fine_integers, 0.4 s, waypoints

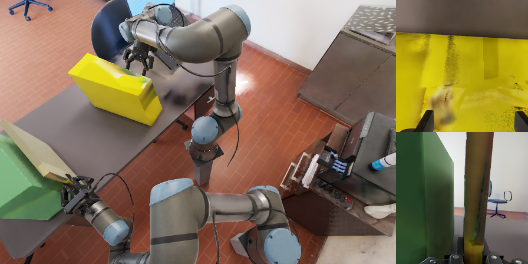R -582 330 123, -37 93 1, 93 37 7, 19. L -155 686 160, -62 -47 -62, 63 -77 -5, 88. Camera -232 -96 881, 23 41 -88, 87 -49 0
-58164,32953,12264,-8739,-14000,-9809,1949,-15535,68586,16009,24631,9063,-12096,8760

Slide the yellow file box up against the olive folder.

-58199,33249,11945,-8704,-13969,-9859,3,-15205,68575,11869,24547,7656,-12740,8760
